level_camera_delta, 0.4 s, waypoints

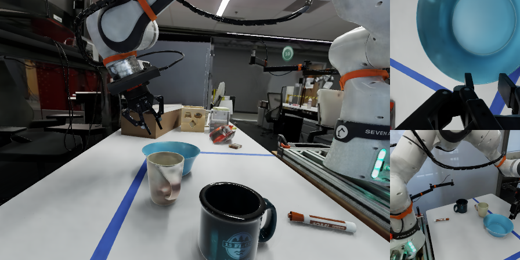R -125 136 602, 42 90 14, -85 44 -28, 36. Camera 258, 1 22 98, 100 -6 0

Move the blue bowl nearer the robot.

R485504484499510501500
